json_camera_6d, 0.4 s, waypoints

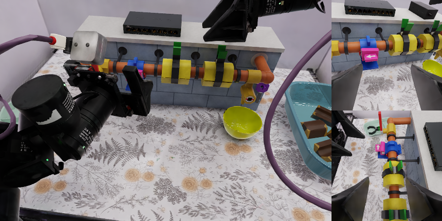R 91 -176 471, -98 9 18, 7 -67 74, 63. L -73 -61 456, 34 -72 60, 92 15 -35, 82. Camera 519, 4 -72 -69
{"right": {"position": [0.091, -0.176, 0.471], "rotation": [-0.182, -0.736, -0.653, 0.075, -0.672, 0.737], "gripper": 0.063}, "left": {"position": [-0.073, -0.061, 0.456], "rotation": [-0.165, -0.675, -0.719, 0.925, 0.147, -0.351], "gripper": 0.082}}

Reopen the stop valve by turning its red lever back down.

{"right": {"position": [0.090, -0.176, 0.471], "rotation": [-0.182, -0.736, -0.653, 0.074, -0.672, 0.737], "gripper": 0.064}, "left": {"position": [-0.145, -0.060, 0.471], "rotation": [-0.030, -0.719, -0.695, 0.969, 0.150, -0.197], "gripper": 0.056}}
